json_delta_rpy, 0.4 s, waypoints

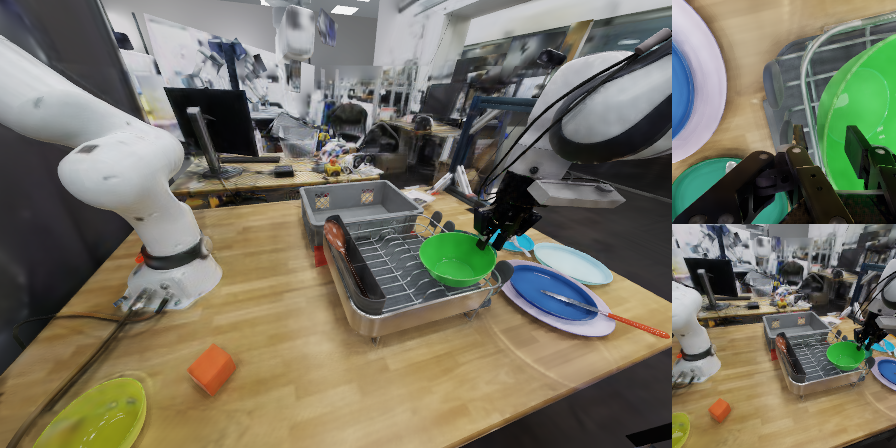R 538 95 170, -1 7 -100, 23 97 6, 35. Camera 272 552 469, 80 -25 -55, -28 -96 2

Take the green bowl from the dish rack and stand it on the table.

{"arm": {"position": {"x": -1.2, "y": 0.2, "z": -10.4}, "rotation": {"roll": 0.1, "pitch": -1.6, "yaw": -0.5}}}
